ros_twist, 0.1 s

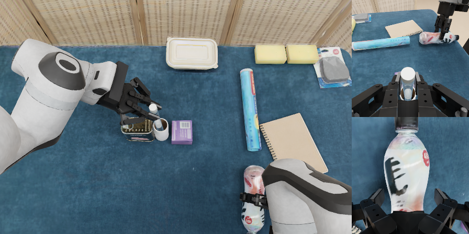R 344 -214 42, 13 35 -93, 0 94 35, 85. L 512 113 207, 0 -79 -62, -100 1 -1, 21. Camera 253 21 862, 36 4 -93, 15 -99 1

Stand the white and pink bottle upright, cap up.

right_twist: {linear: {x: 0.000, y: 0.000, z: 0.000}, angular: {x: 0.00, y: 0.00, z: 0.00}}
right_gripper: {position: 0.045}
left_twist: {linear: {x: -0.001, y: 0.004, z: -0.027}, angular: {x: 0.00, y: 0.00, z: 0.00}}
left_gripper: {position: 0.000}
